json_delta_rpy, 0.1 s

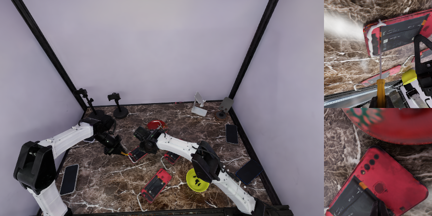R 354 67 22, 30 26 -92, -22 -92 -33, 0. L 292 179 102, -22 -57 -79, 58 -73 36, 11. Camera -63 -41 826, 68 0 -73, -3 -100 -3

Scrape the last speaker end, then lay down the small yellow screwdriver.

{"right": {"position": {"x": -0.4, "y": 0.4, "z": -0.1}, "rotation": {"roll": -0.1, "pitch": 0.0, "yaw": 0.2}}, "left": {"position": {"x": -2.8, "y": 2.8, "z": -0.8}, "rotation": {"roll": 0.0, "pitch": 0.2, "yaw": 0.0}, "grip": 0.00}}
